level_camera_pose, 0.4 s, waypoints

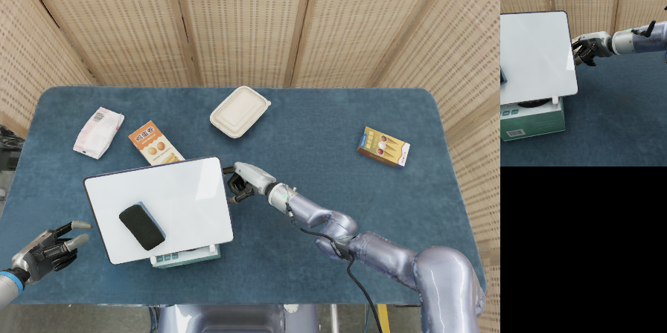R -63 724 215, -91 17 -38, -37 11 92, 25, tips -23 97 113, -42 120 138, -45 75 99, -54 73 77, -71 74 70. L -363 670 103, 85 3 52, -37 73 57, 46, tips -1 91 122, 15 131 149, 22 79 88, 35 79 70, 53 83 64. Camera 854, 1 93 37, 100 -1 0
R484681304409517462463511592025t500500500i500500500m500500500r500500500l500500500 L409667276585503552463573557046t500500500i500500500m500500500r500500500l500500500

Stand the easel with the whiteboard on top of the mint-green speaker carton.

R498679303410519462463511592052t497496507i500510502 L398662265585503553462573557072t501495506i498510501
